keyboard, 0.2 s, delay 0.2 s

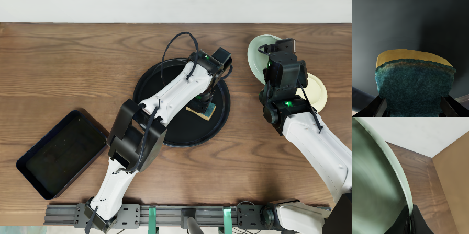R 338 561 357, 59 35 73, 71 -65 -26, 4. L 77 715 290, 4 100 -1, 43 -1 90, 40. Camera 787, 0 94 33, 100 0 0

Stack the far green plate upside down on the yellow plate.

R> d23 r1 w8 k1 q3 l7 x4 L> f8 x11
